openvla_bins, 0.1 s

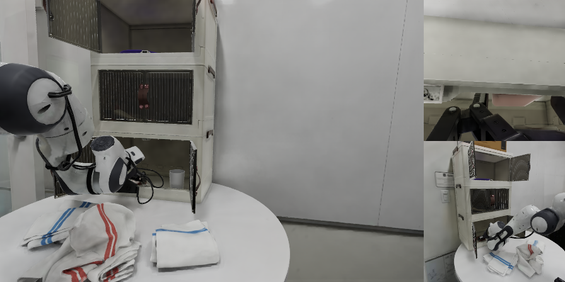R -346 185 934, 0 53 85, -100 -4 3, 73. Camera 347, 3 -99 -12

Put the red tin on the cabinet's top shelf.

128 128 128 128 129 129 96
